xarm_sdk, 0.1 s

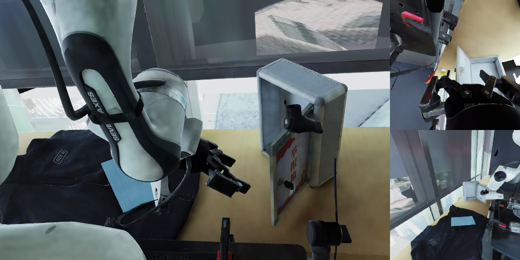R 435 -145 185, 26 -66 -71, 90 43 -6, 88. Camera -120 -228 739, 77 23 -60, 18 -97 -14
arm.set_servo_cartesian([435.1, -145.3, 185.1, -174.9, 44.9, 119.0])
arm.set_gripper_position(850)

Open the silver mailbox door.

arm.set_servo_cartesian([436.7, -160.5, 187.3, -178.1, 43.7, 114.7])
